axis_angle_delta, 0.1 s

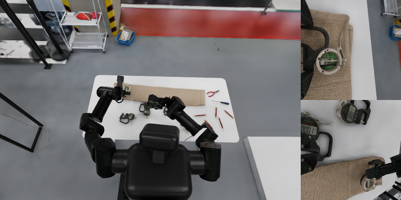R 520 66 67, 30 62 -73, 95 -18 25, 0. L 646 274 49, 57 1 -82, -8 -99 -6, 85. Camera -153 37 1304, 50 0 -86, 2 -100 1

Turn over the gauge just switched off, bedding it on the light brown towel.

right position: 0.1 0.5 -0.2; rotation: -0.79 -0.46 0.41 1.0
left position: 0.2 0.3 -0.7; rotation: 0.95 -0.30 0.03 1.1; gripper: 4.4
